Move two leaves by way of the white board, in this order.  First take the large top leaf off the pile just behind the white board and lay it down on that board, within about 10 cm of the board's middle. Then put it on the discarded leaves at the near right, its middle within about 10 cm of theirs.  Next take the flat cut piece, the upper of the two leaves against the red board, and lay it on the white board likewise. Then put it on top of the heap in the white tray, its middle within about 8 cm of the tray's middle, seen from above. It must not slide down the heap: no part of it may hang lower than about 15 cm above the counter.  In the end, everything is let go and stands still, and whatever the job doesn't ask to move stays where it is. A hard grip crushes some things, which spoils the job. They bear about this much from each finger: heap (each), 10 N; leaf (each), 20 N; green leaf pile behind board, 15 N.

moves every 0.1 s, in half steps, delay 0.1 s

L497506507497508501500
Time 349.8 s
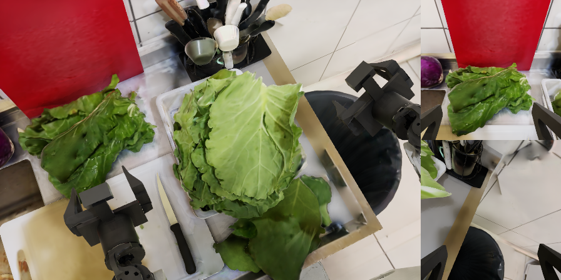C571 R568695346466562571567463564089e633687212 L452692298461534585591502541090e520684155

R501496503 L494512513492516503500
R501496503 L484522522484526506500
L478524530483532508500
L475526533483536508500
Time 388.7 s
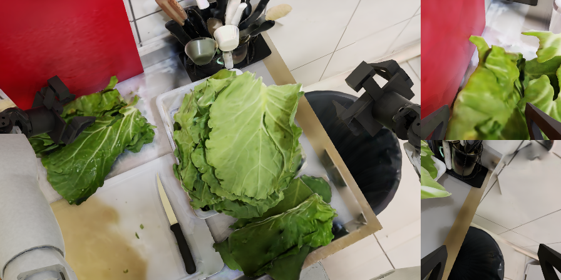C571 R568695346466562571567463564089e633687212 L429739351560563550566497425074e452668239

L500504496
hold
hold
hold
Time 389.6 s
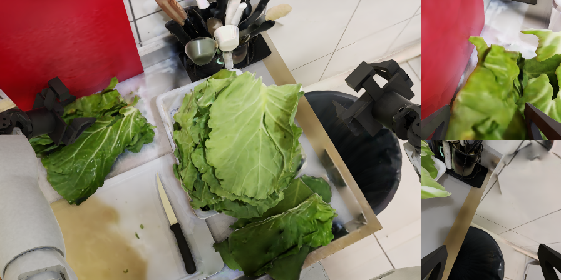C571 R568695346466562571567463564089e633687212 L429740351559563550566497425080e453668238

L500500500500500500509
hold
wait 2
L493492495
L487484490
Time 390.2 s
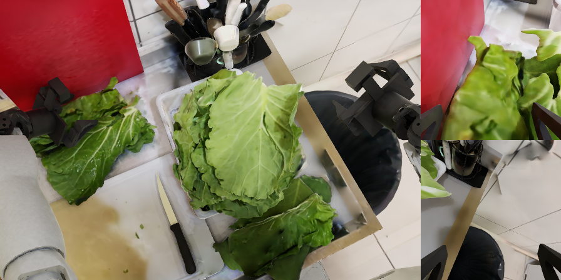C571 R568695346466562571567463564089e633687212 L429740351560563550566497425089e452668237

L475474478
L462466473
L463470474
L470478478
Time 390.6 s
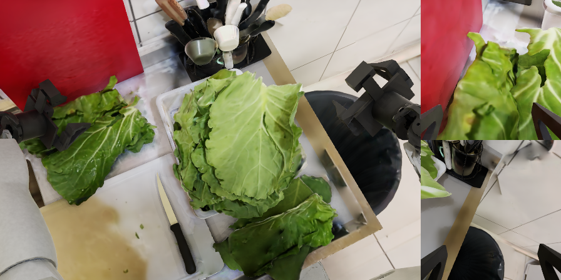C571 R568695346466562571567463564089e633687212 L424734346559563550566497425089e450669233

L491492492
L505504504
L511508509
L514508513
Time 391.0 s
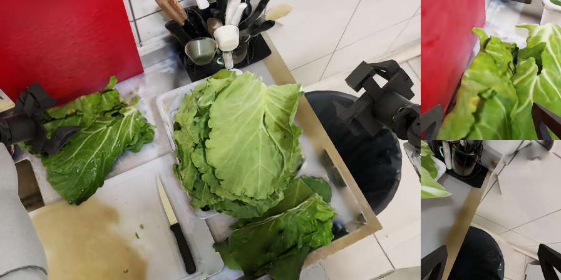C571 R568695346466562571567463564089e633687212 L422734345559563550566497425089e448668232

L513508510
L505502509
L502498505
L498498504
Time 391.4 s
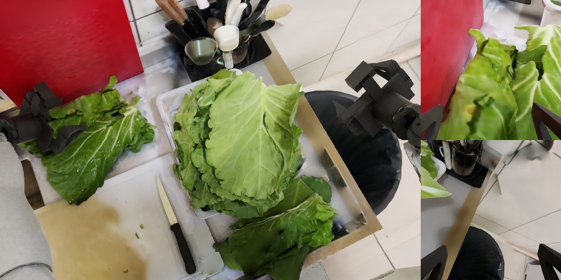C571 R568695346466562571567463564089e633687212 L424735346560563550566496425089e449669232

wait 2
L503502508500492500500
L506506511498482499500
L512506507498484499500
L516512503498488499500
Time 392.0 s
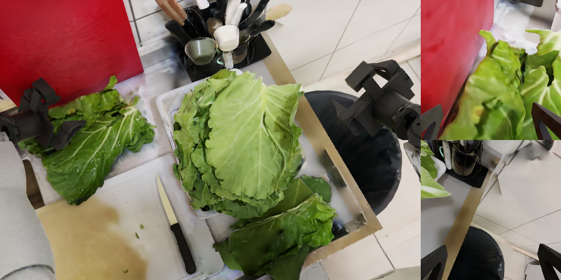C571 R568695346466562571567463564089e633687212 L424735348555564554572497431089e450670231

L515512506499486497500
L510506507501488498500
L512506507
L512508507
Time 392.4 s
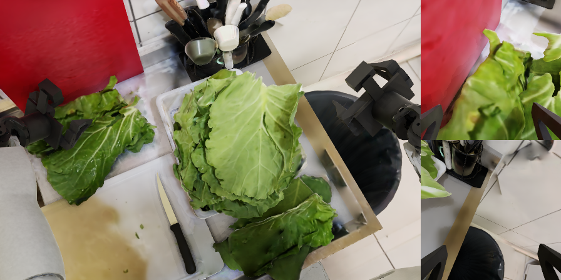C571 R568695346466562571567463564089e633687212 L426737349551564558577496436089e453673229

L509506510500498500500
L507508509
L507506509
L508506508
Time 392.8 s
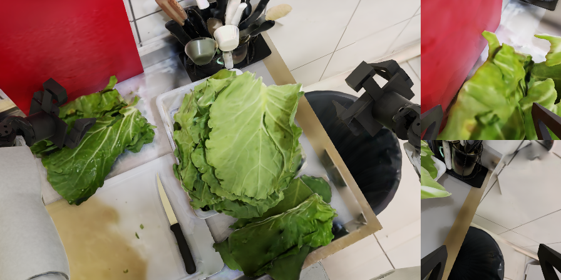C571 R568695346466562571567463564089e633687212 L427739350550564559578496437089e454673230

L509508508
L509510510
L508506508
L504502500500510500500
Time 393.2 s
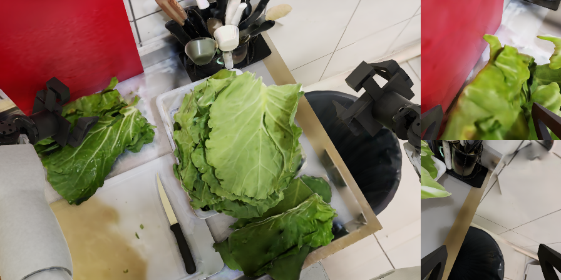C571 R568695346466562571567463564089e633687212 L428740352550563559578496437089e454672232

L499502493500520500500
L492502488500524500495
L489498491502522501495
L491498496500512500494
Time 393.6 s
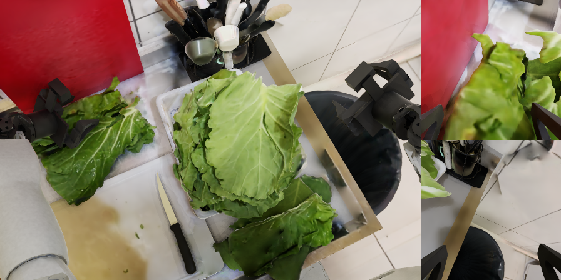C571 R568695346466562571567463564089e633687212 L429740350559563551567497426084e453670236

L494498499500502500494
L499498502500500500494
L501502498498500499495
L498502499500500500495
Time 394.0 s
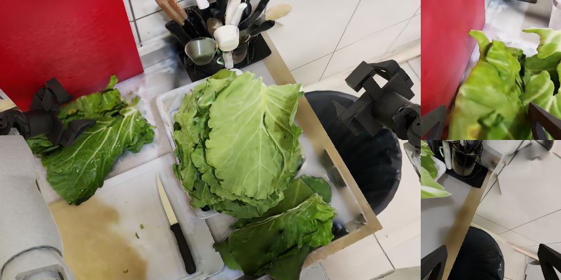C571 R568695346466562571567463564089e633687212 L428740351560563550566497425082e452668239

L498500499500500500507
hold
hold
hold
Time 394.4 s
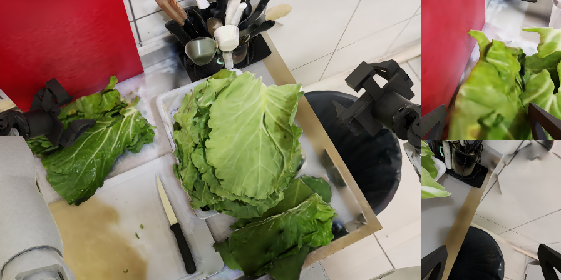C571 R568695346466562571567463564089e633687212 L428740350560563550566497425082e452668237

L500484496
L498470490
L499448471
L494436454
L500456433499504502500
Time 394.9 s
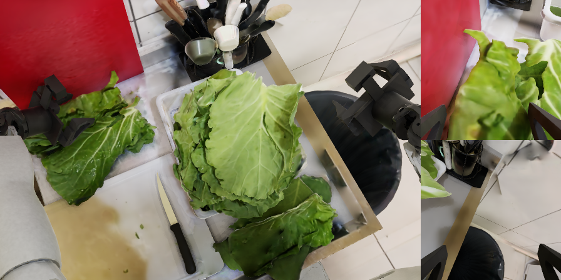C571 R568695346466562571567463564089e633687212 L429730347560563550566497425082e450670229

L510484421498506504500
L518498423497506501500
L523506421497506501500
L521504424497506501500
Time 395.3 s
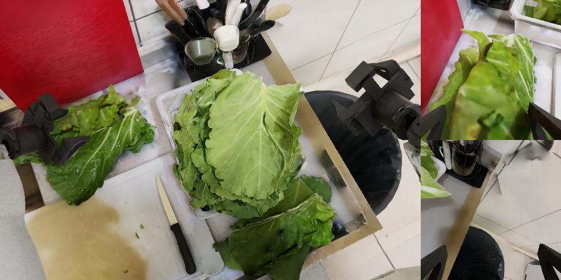C571 R568695346466562571567463564089e633687212 L432728333561564546562497422082e448673213

L520502424499506502500
L509504449
L511504448
L516500442500504500500
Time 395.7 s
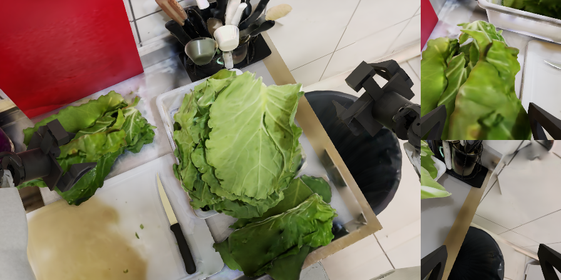C571 R568695346466562571567463564089e633687212 L435729321561565544561497420082e447675199

L525498426500508500500
L513506445
L512506446
L516500442500504500500
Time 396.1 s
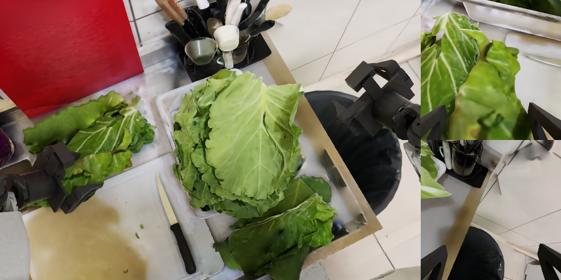C571 R568695346466562571567463564089e633687212 L438729310563566542558497419082e447674188

L524496430500506500500
L512506446
L514510447497504501500
L518506442501506503500
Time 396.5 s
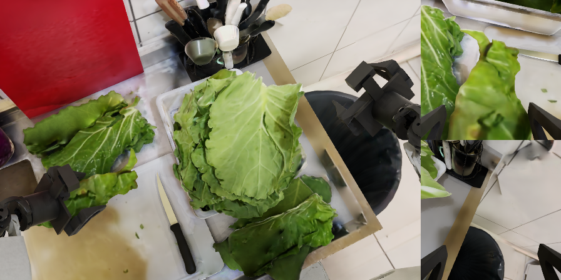C571 R568695346466562571567463564089e633687212 L441730299564566540556496417082e447673178

L524504430501508503500
L514510447
L513522454
L516530452500502500500
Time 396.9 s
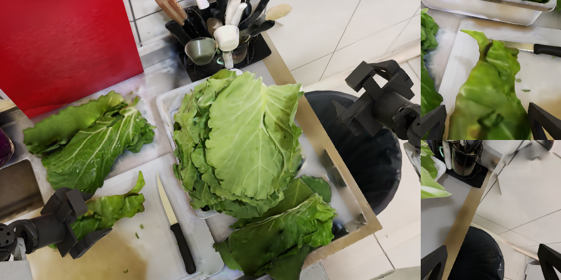C571 R568695346466562571567463564089e633687212 L445732289564567537553497415082e448671169

L519534445500504500500
L514530456
L510530472
L505528483502502501500
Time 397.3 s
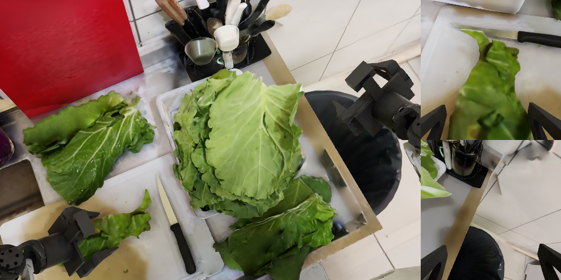C571 R568695346466562571567463564089e633687212 L449738280565567536551496414082e450670164

L504528485
L504526486
L505522489
L507518490
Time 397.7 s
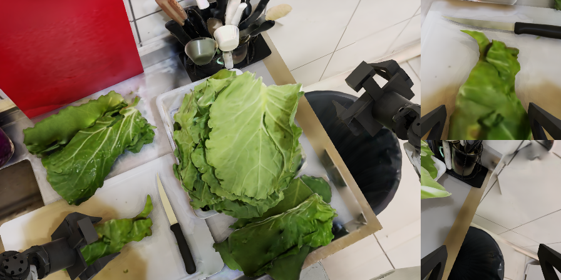C571 R568695346466562571567463564089e633687212 L448742278565567537550498414082e451670163

L504516491
L503516493500502500500
L503516493
L505514493
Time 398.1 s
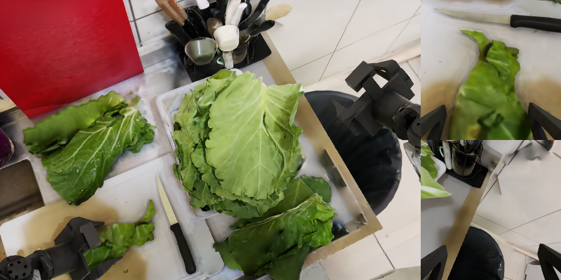C571 R568695346466562571567463564089e633687212 L449745276565567536550498413082e452671162

L503508497
hold
hold
hold
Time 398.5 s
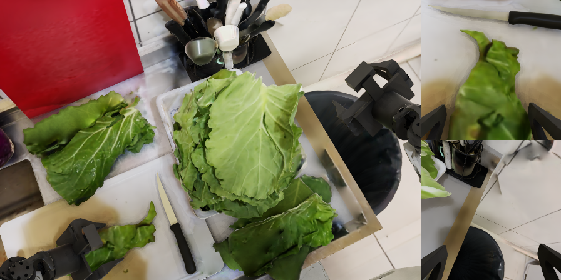C571 R568695346466562571567463564089e633687212 L449746276565567536550498413082e452671162

hold
L500500500500500500514
L500500500500500500508
L500500500500500500506
hold
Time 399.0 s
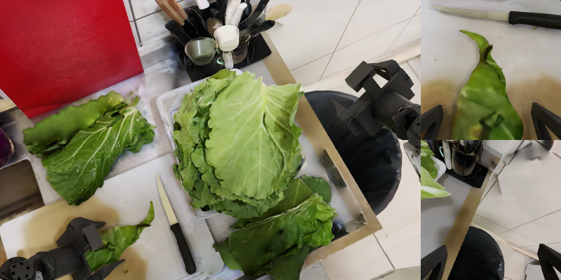C571 R568695346466562571567463564089e633687212 L449746276565567536550498413089e452671162

hold
hold
L490488493498500504500
L479476489496502505500
L478470486490506518500
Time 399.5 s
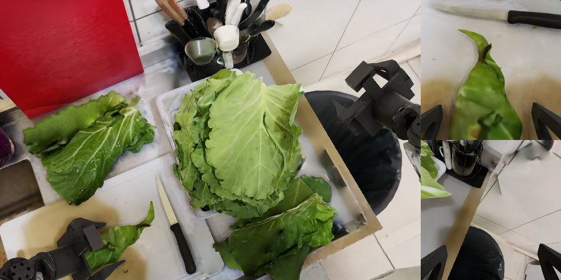C571 R568695346466562571567463564089e633687212 L450745274565568534549497413089e451670162

L475462493487510529500
L486460503486514533500
L494468504487514531500
L496472505487512531500
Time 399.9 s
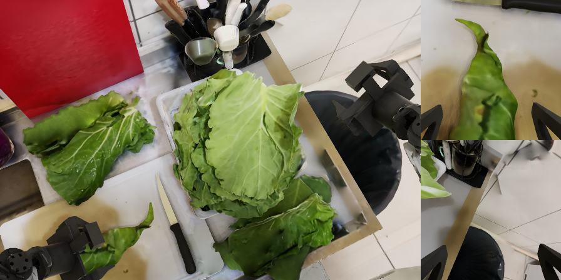C571 R568695346466562571567463564089e633687212 L446740273550583522543498410089e445665160

L498472506485512530500
L499486506491508520500
L497496512499502506500
L499506508
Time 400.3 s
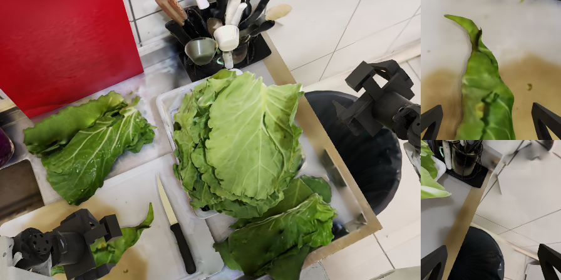C571 R568695346466562571567463564089e633687212 L447737275539591515538498408089e441662162

L504514502
L507512505
L507512505
L500506504
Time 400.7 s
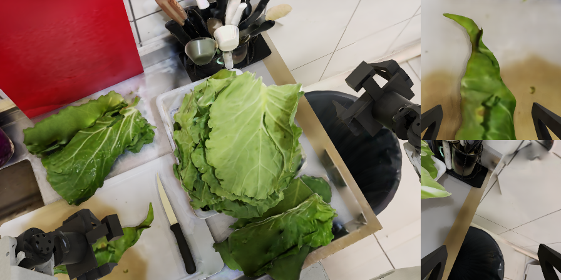C571 R568695346466562571567463564089e633687212 L448740274540591514539497408089e442663163

L498500504
L497498503
L497498503
L497498503
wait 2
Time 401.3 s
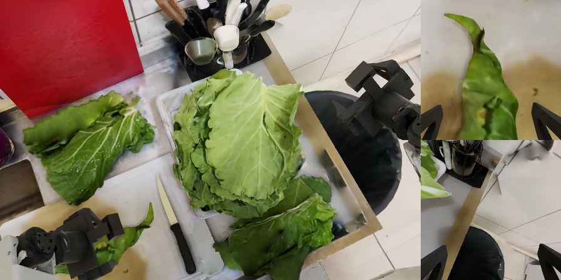C571 R568695346466562571567463564089e633687212 L448740275540591514539497408089e442664163

hold
L501504498499498502500
L503510497499496502500
L506510496
L508512497501496498500
L509516495
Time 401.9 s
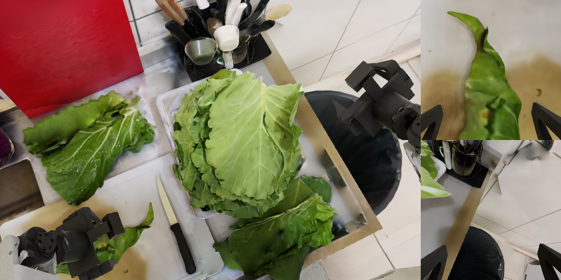C571 R568695346466562571567463564089e633687212 L448741275539591516541498409089e443664163

L507516494
L507512499
L506514501
L508512501
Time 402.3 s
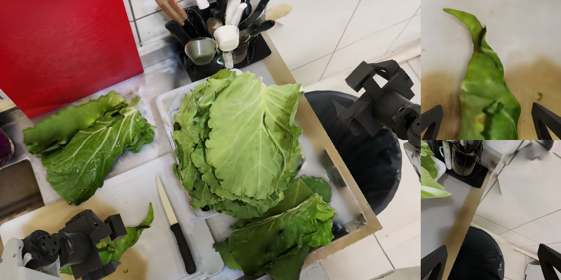C571 R568695346466562571567463564089e633687212 L449744275539591515542498409089e444665163

L509512499
L507512503
L506510502
L506510502
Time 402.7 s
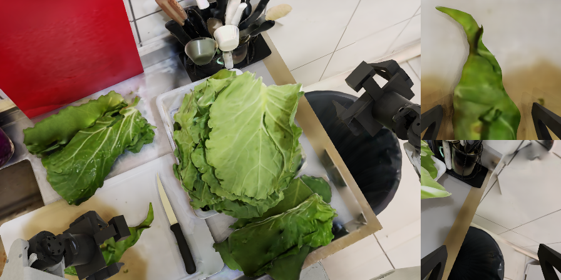C571 R568695346466562571567463564089e633687212 L450746275539591515542497409089e445666163

L507512503
L506510502
L504504502500498500495
L502500501500498500495
